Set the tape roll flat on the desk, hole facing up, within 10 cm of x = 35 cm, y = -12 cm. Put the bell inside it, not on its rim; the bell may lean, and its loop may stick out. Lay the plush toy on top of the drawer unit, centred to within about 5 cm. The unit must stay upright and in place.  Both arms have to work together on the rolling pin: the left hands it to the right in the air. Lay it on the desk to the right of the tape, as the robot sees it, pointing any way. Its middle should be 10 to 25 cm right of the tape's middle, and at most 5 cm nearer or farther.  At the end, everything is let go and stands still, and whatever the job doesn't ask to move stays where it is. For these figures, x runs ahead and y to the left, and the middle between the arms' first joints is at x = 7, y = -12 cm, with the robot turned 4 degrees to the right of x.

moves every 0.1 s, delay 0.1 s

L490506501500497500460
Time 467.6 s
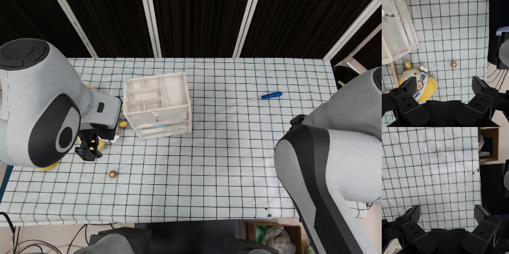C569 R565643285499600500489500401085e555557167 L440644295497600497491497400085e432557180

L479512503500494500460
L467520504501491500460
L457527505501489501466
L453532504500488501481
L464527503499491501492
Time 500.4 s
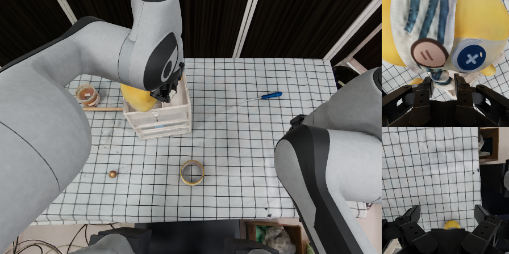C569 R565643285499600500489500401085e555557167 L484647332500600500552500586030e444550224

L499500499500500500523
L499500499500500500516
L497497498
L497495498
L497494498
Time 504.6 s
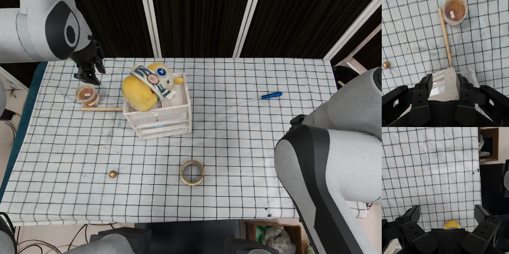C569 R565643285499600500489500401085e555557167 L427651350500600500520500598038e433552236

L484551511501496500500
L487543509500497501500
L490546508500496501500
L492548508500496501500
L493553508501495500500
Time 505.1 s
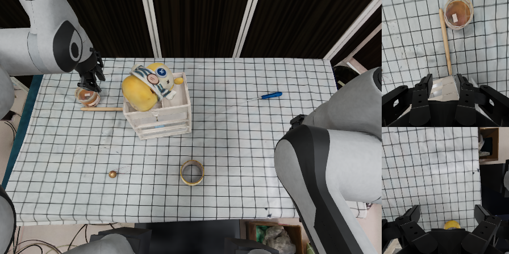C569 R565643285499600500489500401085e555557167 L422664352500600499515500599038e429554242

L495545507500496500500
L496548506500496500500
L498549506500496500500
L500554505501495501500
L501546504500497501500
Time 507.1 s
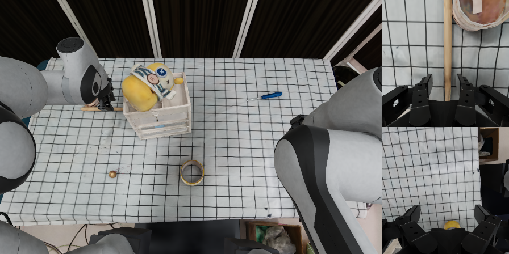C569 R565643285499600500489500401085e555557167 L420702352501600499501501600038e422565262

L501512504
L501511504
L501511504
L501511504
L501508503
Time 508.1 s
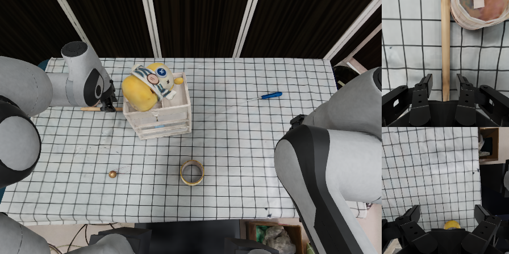C569 R565643285499600500489500401085e555557167 L420706354500600500501500600038e422567265

hold
L500499498
L500499498
L500499498
L500499498
L500499498
L500499498
L500499498
L500499498
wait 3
L501506500
L501512500
L501517500
L501518500500501500500
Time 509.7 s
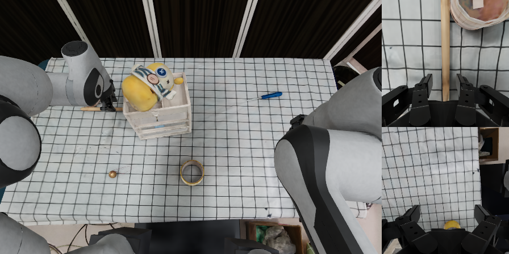C569 R565643285499600500489500401085e555557167 L420706353500600499501501600038e422568265

L501519502
L501517504
L500516506
L500516507
L500516507
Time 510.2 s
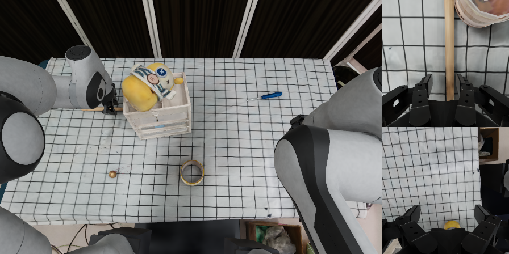C569 R565643285499600500489500401085e555557167 L421711352500600497502503600038e422569267

L500515508
L500513508
L500510508
L500508508
L500506508
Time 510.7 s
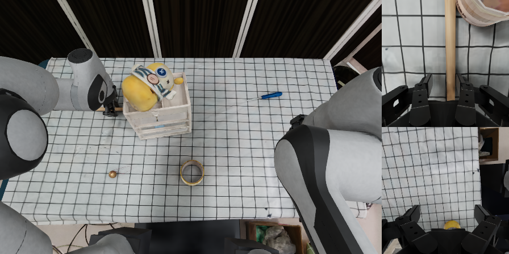C569 R565643285499600500489500401085e555557167 L421713351500600497502503600038e422571268

L500506508
L500506508
L500506507
L500505505
L500503503
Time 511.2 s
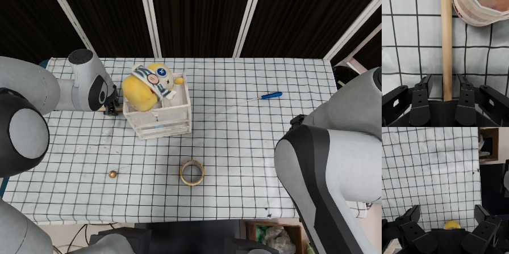C569 R565643285499600500489500401085e555557167 L421714353500600499502501600038e421571269

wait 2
L500498499
L500498499
L500498499
L500498499
L500498498
L500498498
L500498498
L500498498
L500498498500500500462
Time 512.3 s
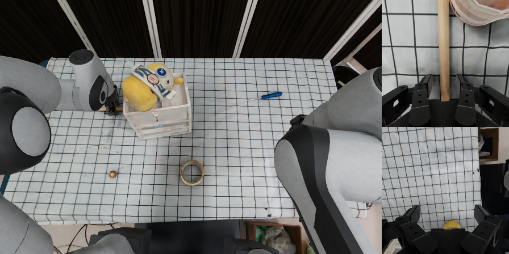C569 R565643285499600500489500401085e555557167 L421715354500600500502500600038e421572270

L500498498500500500462
L500498498500500500463
L500498498500500500478
L500499498500500500486
L500499498500500500486
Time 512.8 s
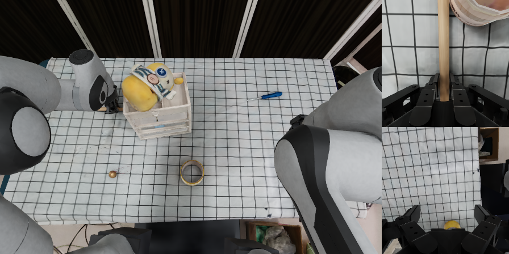C569 R565643285499600500489500401085e555557167 L421715354500600500502500600015e421572270

L500499498500500500486
L500499498
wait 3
R499501500500500500462 L499493492
R497501501500499501462 L498485485
R496502501500499501464 L496479473500502500490
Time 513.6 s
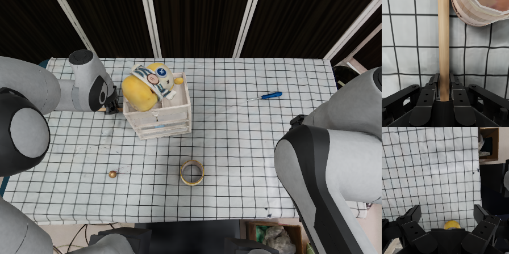C569 R565643285499600500489500401075e555557167 L421714353500600500502500600015e422571269

R494503501500499501480 L495474463500504500490
R493503502500498501495 L495475461500505499490
R490504503499498502500 L495477462501513498490
R487505504499497502500 L496479465501520498490
R485507505499497503500 L498481468501524497490
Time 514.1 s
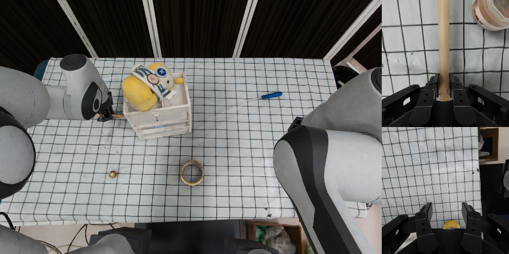C569 R564643285499600500490500401047e555557167 L418706341497600499509501600015e423563259

R482509506499496504500 L500482469501526497490
R480510507499496505500 L500482471501527497490
R479511509499496505500 L501481471501527497490
R478512510500495505500 L500481471501527497490
R478512511500495505500 L500480471501527497490
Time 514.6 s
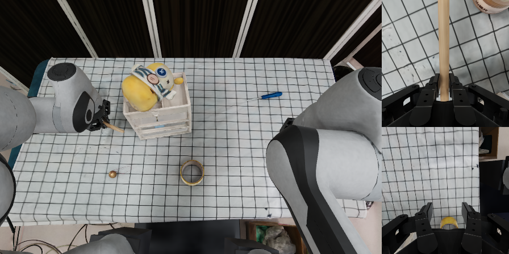C569 R559645285497600498493498400047e556556169 L417700329498600499542502591015e425557248

R477512511500495505500 L500480471501528497490
R477512511500495506500 L499479470501528497490
R477512511500495506500 L499479470500528498490
R477512511500495506500 L499479469500528498490
R477512510499495505500 L500478469500527498490
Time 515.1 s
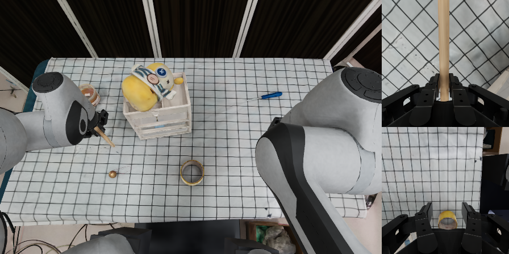C569 R553648287493600497499497400047e558555172 L415694319499600500571501570015e430552236

R477512510499495505500 L500478469500528498490
R477511511500495505500 L499478469500528499490
R477511512500495506500 L498478469500528499490
R477510512500495506500 L499478469500527498490
R477510512500495506500 L500477470500528497490
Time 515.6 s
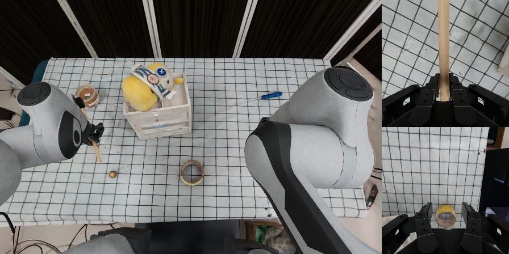C569 R546652288488599495504496400047e559553177 L413687306498600500593502537015e437549220

R477510512500495506500 L502477470500528497490
R477510513500495506500 L503477471500528497490
R477510513500495505500 L504477471500528497490
R477510513500496505500 L504477471501528497490
R476509513500496505500 L503476472501529497490
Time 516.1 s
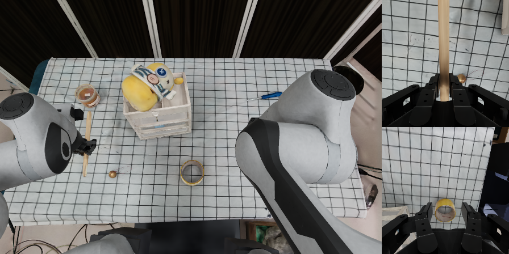C569 R540655289485599494509495401047e560552180 L412682296498600499600502507015e441550205

R476509514500495506500 L502476472501529498490
R476508514500495506500 L501475472501529498490
R476508515500495506500 L500474473501529499490
R476508515500496506500 L499474476501530500490
R476509515500496506500 L499475480501530500490
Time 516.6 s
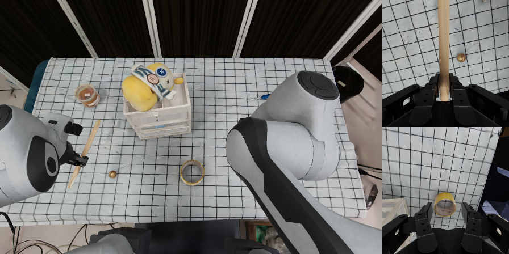C569 R534658291480598493514496401047e560551185 L411675285500600499596499472015e445554188

R476509515500495505500 L500475484501530500490
R476509515500495505500 L500475487501530500490
R476509515500495506500 L503475492501530500490
R476509516500496506500 L506474496501530500490
R476509516500496506500 L516479499500529500490
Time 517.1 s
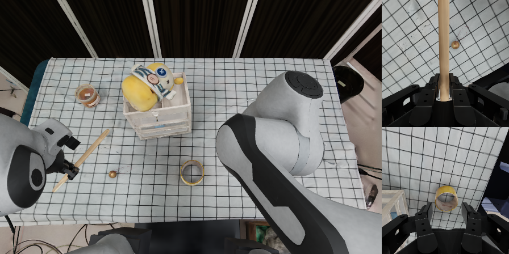C569 R526661292476597491520496402047e560550191 L411667279500600500578500437015e445561173

R476509516500496505500 L524483502500528500490
R478508515501496505500 L534490504500523500490
R479507514501496505500 L540497506499517500490
R481506513501497505500 L545502506499513500490
R484505512501498504500 L538502504499509500490
